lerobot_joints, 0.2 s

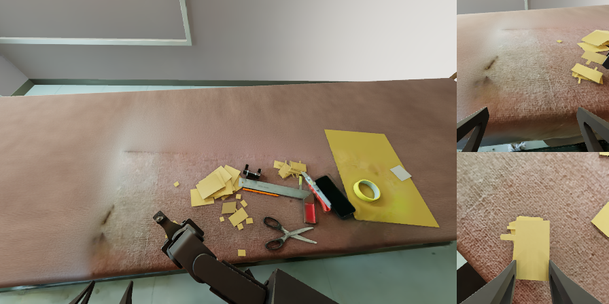R joints -56 0 74 -67 -53 -11 65, 501 126 54, 26 33 -91, 77 -64 -1, 35. L joints -16 -13 9 115 14 -4 -31, 376 291 76, 94 -1 -35, -2 -100 -3, 99. Camera 426 -17 658, 55 -2 -84, -1 -100 1
{"right_j1.pos": -55.5, "right_j2.pos": 0.3, "right_j3.pos": 73.8, "right_j4.pos": -67.4, "right_j5.pos": -53.0, "right_j6.pos": -11.5, "right_j7.pos": 64.7, "right_grip.pos": 35, "left_j1.pos": -15.7, "left_j2.pos": -12.9, "left_j3.pos": 9.5, "left_j4.pos": 114.9, "left_j5.pos": 14.1, "left_j6.pos": -4.0, "left_j7.pos": -31.3, "left_grip.pos": 99}

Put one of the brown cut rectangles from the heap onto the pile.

{"right_j1.pos": -55.0, "right_j2.pos": -1.6, "right_j3.pos": 74.1, "right_j4.pos": -64.8, "right_j5.pos": -52.1, "right_j6.pos": -13.1, "right_j7.pos": 63.4, "right_grip.pos": 31, "left_j1.pos": -15.7, "left_j2.pos": -12.9, "left_j3.pos": 9.5, "left_j4.pos": 114.9, "left_j5.pos": 14.1, "left_j6.pos": -4.0, "left_j7.pos": -31.3, "left_grip.pos": 99}
